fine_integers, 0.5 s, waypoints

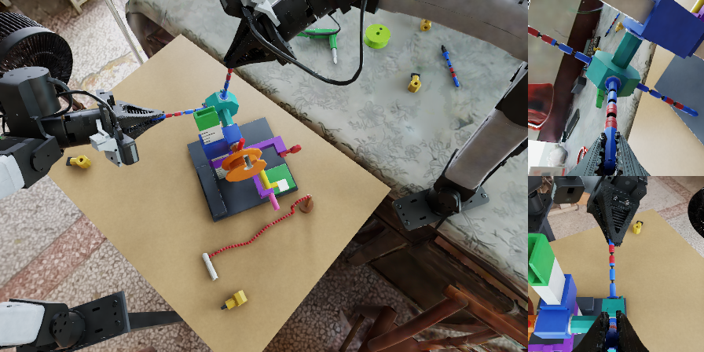R 288 -45 283, -2 87 -50, 100 3 2, 7. L 286 109 199, 5 -96 -28, -45 23 -86, 7. Camera -83 15 709, 36 -10 -93, -32 -95 -2
28850,-4452,28350,-15502,-16135,-9174,740,28582,10937,19927,5850,-22624,17148,704

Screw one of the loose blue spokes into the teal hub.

28850,-4452,28350,-15502,-16135,-9174,458,28614,10652,19933,2312,-24552,18517,0
